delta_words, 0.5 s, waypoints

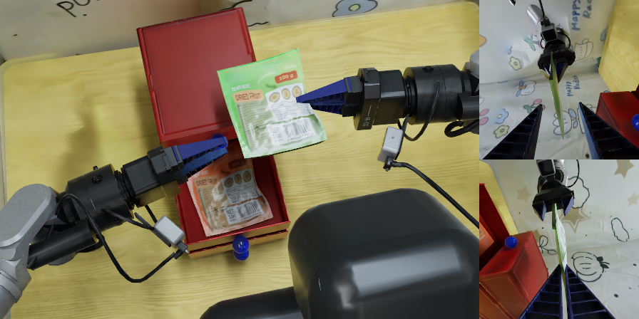R 95 941 349, -99 0 -14, -3 -98 20, 7. L -27 948 279, 93 1 37, -1 100 0, 51. Camera 1266, 0 96 27, 100 0 0

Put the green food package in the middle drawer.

R right 0 tipaway 0 close 7 L right 34 up 5 away 16 tipright 1 open 1
